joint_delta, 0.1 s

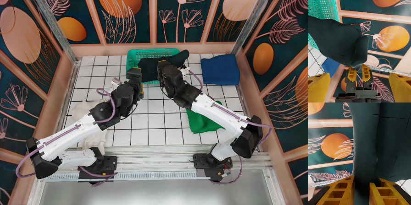R joints 49 84 76 -8 33 98, 369 -36 348, 95 22 -22, -21 -6 -98, 15. L joints -55 66 64 -12 -37 -104, 284 62 363, 93 -31 -18, 21 4 98, 78. Camera -165 5 946, 49 0 -87, -2 -100 -1

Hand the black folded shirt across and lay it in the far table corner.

R500500500499500500485 L513515505513515504501
